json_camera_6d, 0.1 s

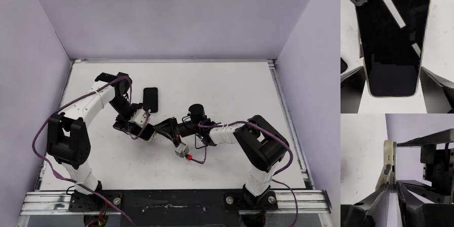R -55 66 917, -96 28 3, -19 -56 -81, 8. L -149 50 943, 46 65 61, -50 76 -43, 75. Camera 966, -1 -52 -86
{"right": {"position": [-0.055, 0.066, 0.917], "rotation": [0.208, 0.779, -0.592, -0.194, -0.560, -0.805], "gripper": 0.008}, "left": {"position": [-0.149, 0.050, 0.943], "rotation": [0.739, 0.110, -0.665, -0.497, 0.755, -0.427], "gripper": 0.075}}

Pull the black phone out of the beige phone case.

{"right": {"position": [-0.058, 0.056, 0.901], "rotation": [0.221, 0.813, -0.539, -0.148, -0.518, -0.842], "gripper": 0.000}, "left": {"position": [-0.150, 0.050, 0.944], "rotation": [0.744, 0.114, -0.658, -0.495, 0.756, -0.429], "gripper": 0.036}}
